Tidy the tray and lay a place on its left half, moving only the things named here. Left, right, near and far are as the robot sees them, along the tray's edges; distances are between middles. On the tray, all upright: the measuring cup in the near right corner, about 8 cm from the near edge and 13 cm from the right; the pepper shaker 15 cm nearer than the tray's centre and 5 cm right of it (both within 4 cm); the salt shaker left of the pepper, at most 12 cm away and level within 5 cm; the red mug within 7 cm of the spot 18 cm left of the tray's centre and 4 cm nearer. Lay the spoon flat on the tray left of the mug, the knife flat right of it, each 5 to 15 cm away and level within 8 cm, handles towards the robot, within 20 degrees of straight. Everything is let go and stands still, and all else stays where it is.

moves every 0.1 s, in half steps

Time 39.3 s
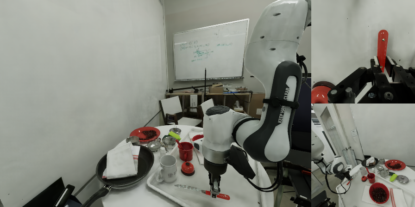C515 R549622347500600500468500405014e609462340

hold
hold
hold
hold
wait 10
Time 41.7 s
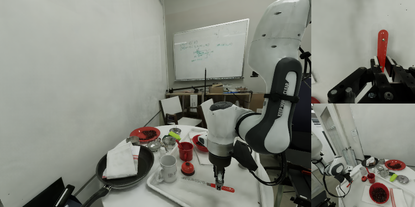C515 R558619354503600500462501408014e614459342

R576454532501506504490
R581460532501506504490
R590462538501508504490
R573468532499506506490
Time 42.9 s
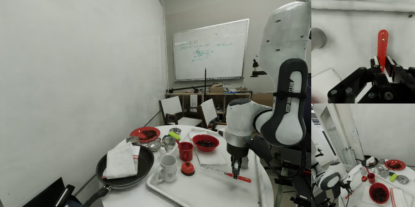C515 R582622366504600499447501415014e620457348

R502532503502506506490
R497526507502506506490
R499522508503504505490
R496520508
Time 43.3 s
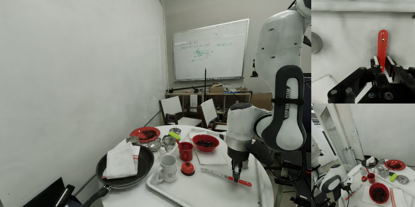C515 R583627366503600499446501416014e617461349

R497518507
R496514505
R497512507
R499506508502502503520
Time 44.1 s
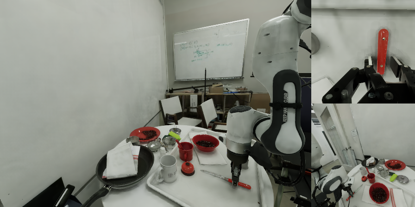C515 R582629366503600500446501416034e614463350

R501500504
hold
hold
hold
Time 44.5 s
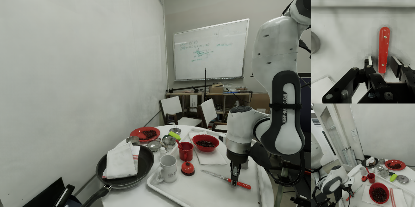C515 R582629367502600500445501417034e614463349

R503498498
R503498498
hold
hold
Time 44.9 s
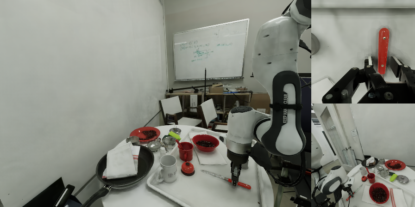C515 R582629366502600500445501417034e614463349

hold
hold
hold
hold
hold
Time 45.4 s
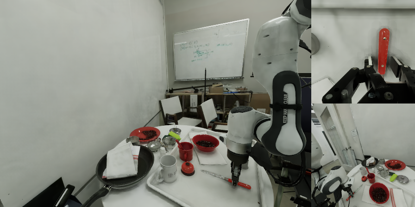C515 R582629366502600500445501416034e614463349

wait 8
R501474502
R501452502
R500444503502486506500
R498446504504472509500
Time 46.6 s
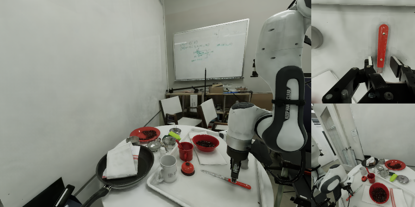C515 R581625367499600502448501415034e617460348

R492450510505462511500
R483454514506456515500
R471456528506452515500
R461454535505452518500
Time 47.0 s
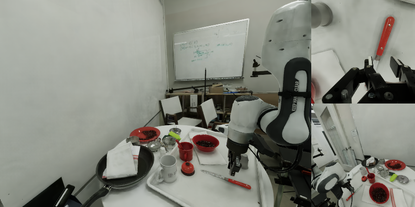C515 R578618370491600504468501405034e623456348

R449452545504452519500
R437452553504454519500
R448464548502464513500
R446468552501468512505
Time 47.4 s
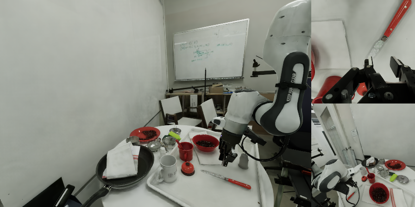C515 R571610376481598503488501401034e633454353

R438468551500468510505
R432468552500468510500
R425470557498466511500
R420472560498464514500
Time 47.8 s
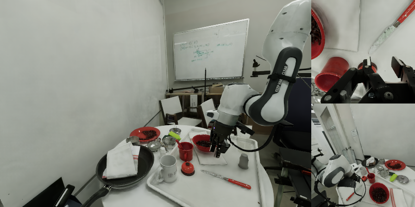C515 R564604384476597501505502400039e641454359

R424478555495468513500
R420478556493464517500
R415476557491460518500
R409472561488456521500
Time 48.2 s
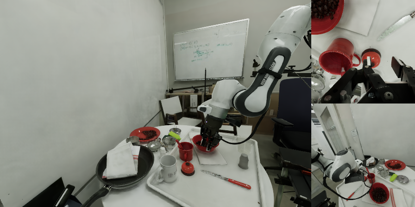C515 R556599391471596496525503403039e649459367

R405468566487456524500
R403466567484456526500
R408466564483460524500
R422474552485470520500
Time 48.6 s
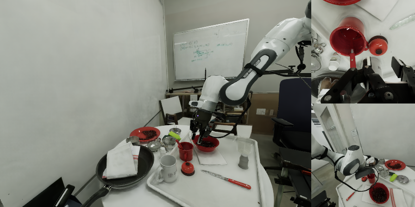C515 R546594399467593485546502411039e656468377

R430476546485474517504
R438480541486478515500
R446478538488480514500
R453480538489484512500
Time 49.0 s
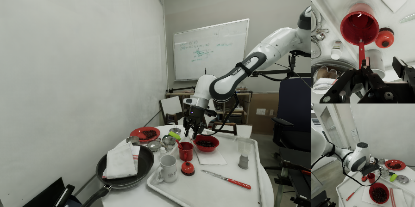C515 R539592403465590476557501418043e657476383

R461482535491488511500
R466486531490490510500
R469486529491492508500
R471486528491492508500
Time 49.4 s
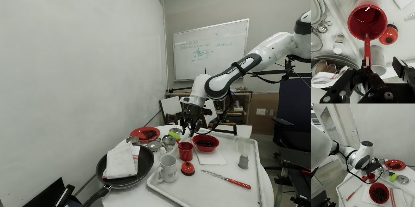C515 R536590405464589472563501422043e657481386

R471486528493494507500
R473488528492494506500
R478492525493498505500
R480494521495500503500
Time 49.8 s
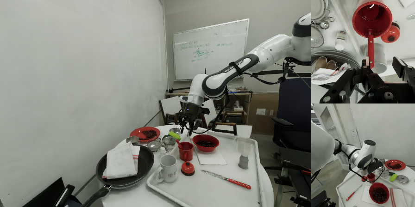C515 R534589407463588469566501424043e657483387

R483496517
R484496516
R487494516
R488494518
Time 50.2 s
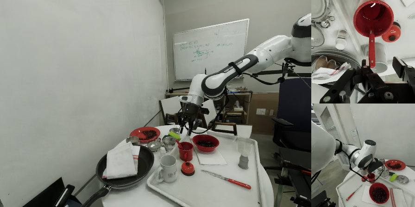C515 R534589407463588469566501425043e657484387

R490496517
R492500510
R493502505
hold
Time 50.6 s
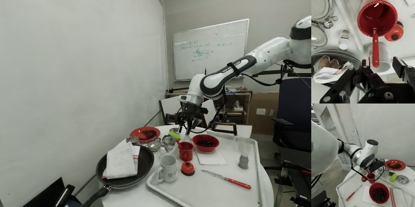C515 R532589409462587468565500424043e657486388

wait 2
R503498500
R504498499
R506498501
R506498501
R506500501
R506500501
R506500501
R506500501
R506500501
R506500501
R506500501
R506500501
R504500499
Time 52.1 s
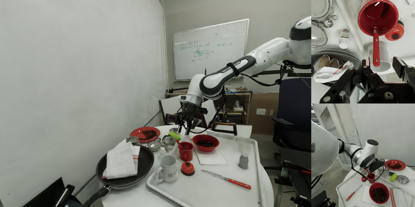C515 R532589409462587468565501424043e657486388

hold
hold
R495526493500498497500
R488550489502498496500
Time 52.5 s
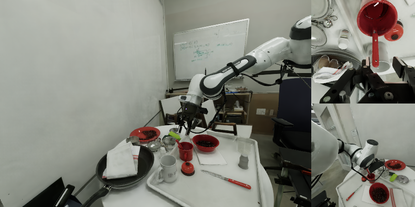C515 R533590408463587468565500424043e656486388

R476572483
R462584477
R455572480502500503490
R454560486501502504490
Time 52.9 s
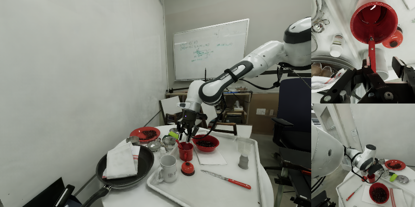C515 R532599404466589468567499426037e652488388

R461540496501504504492
R467526506501506504500
R470518509501506504500
R472514509499506506500
